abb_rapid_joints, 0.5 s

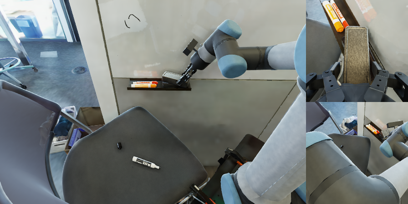R joints -218 -88 121 -139 -64 -57, 544 -122 176, 47 18 -86, 38 -92 1, 62. Camera 129 414 648, 55 -48 -68, -65 -76 0
MoveAbsJ [-218.2,-88.0,120.8,-139.1,-64.3,-57.0], vmax, fine, tool0;
g_MoveTo 62.0;

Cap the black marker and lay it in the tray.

MoveAbsJ [-219.5,-95.2,118.4,-128.9,-63.9,-58.4], vmax, fine, tool0;
g_MoveTo 62.2;
